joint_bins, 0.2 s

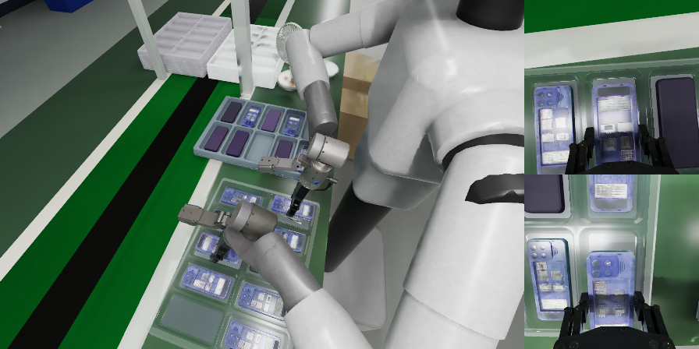R joints 63 7 -110 -110 140 -26 -80, 206 58 59, 20 5 -98, -4 -100 -6, 55. L joints -14 54 44 -115 -98 38 58, 380 233 53, 44 -2 -90, -5 -100 0, 55. Camera 205 425 714, 15 -56 -81, -97 -25 0

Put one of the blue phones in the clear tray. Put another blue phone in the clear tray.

128 128 128 128 128 128 128 51 128 128 128 128 128 128 128 51
